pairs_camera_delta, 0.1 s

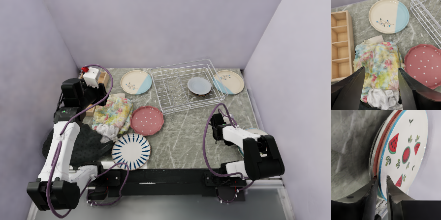R 390 168 964, 74 11 66, 65 -35 -68, 16. L -292 -79 831, 22 -52 83, 97 23 -12, 54. Camera 955, 2 -52 -85

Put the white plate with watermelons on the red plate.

R: position x=-7 y=-5 z=-7 rotation rx=+0.0 ry=+0.3 rz=+0.4 grip=-1 | L: position x=+0 y=+0 z=+0 rotation rx=+0.0 ry=+0.1 rz=+0.0
